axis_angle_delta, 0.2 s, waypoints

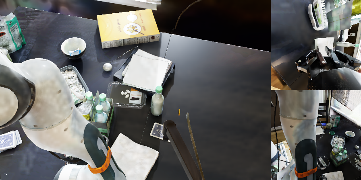R 275 -279 43, 70 -15 -70, 63 -32 70, 34. Camera -89 -400 1037, 59 4 -80, 7 -100 0

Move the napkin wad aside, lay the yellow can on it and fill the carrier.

position: -0.5 0.4 0.9; rotation: -0.07 -0.97 0.24 0.1; gripper: 3.4
